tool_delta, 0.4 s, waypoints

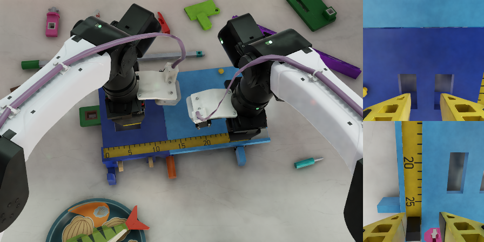R 126 770 340, -14 99 0, -18 -2 98, 30. L -66 782 373, 10 99 6, 14 5 -99, 27. Camera 859, 4 91 41, 100 -4 0

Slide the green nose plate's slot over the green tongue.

R470490473503488503501 L486499474500500498499
